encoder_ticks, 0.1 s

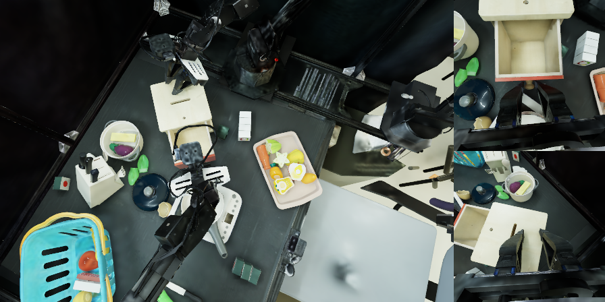R joints -48 -38 65 24 21 -31, 178 -258 123, 40 56 -72, 81 -58 0, 33. L joints -8 31 0 44 41 -78, 25 -86 51, 40 -47 -78, -77 -64 0, 23. Camera -108 -1 700, 11 -24 -96, -91 -41 0
1497,1615,2787,2325,2284,1696,33,1959,2400,2044,2553,2511,1164,23

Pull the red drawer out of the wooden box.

1494,1620,2789,2319,2299,1695,32,1955,2387,2057,2552,2510,1166,10
